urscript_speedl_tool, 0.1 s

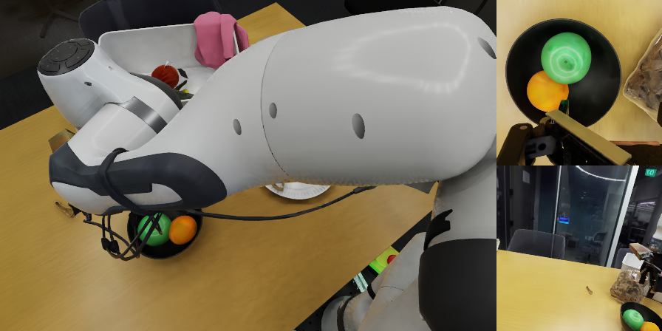R -218 604 295, 0 100 0, -49 0 87, 84. Camera 763, 0 87 49, 100 0 0

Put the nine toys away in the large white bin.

speedl(in_tool([0.051, -0.107, 0.061, 0.04, -0.01, 0.07]), a=5)
rq_move(1)
